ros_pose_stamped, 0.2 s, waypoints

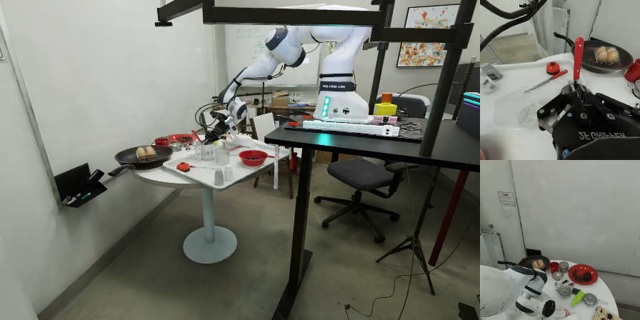R 662 23 102, 31 81 -50, 94 -35 2, 9. Camera -173 1008 473, 49 -80 -35, -86 -52 -1
pose: {position: {x: 0.6624, y: 0.0227, z: 0.1024}, orientation: {x: -0.709, y: -0.499, z: -0.414, w: 0.277}}
gripper: {position: 0.0095}

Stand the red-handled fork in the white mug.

pose: {position: {x: 0.6622, y: 0.0214, z: 0.1039}, orientation: {x: -0.710, y: -0.498, z: -0.414, w: 0.277}}
gripper: {position: 0.0002}
